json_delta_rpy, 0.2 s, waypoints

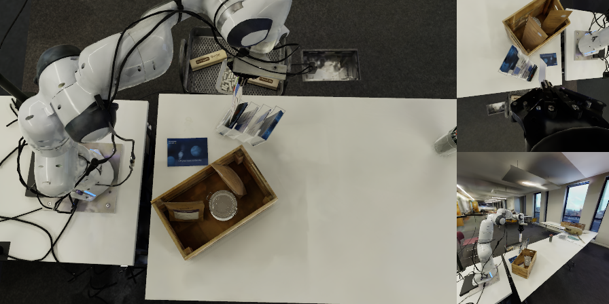R 504 230 367, -20 -25 -95, -98 4 19, 0. Camera 485 -289 1517, -1 26 -97, 100 4 0

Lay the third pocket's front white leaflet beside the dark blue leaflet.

{"arm": {"position": {"x": -35.2, "y": 9.2, "z": -1.5}, "rotation": {"roll": -5.2, "pitch": 1.7, "yaw": 9.3}}}
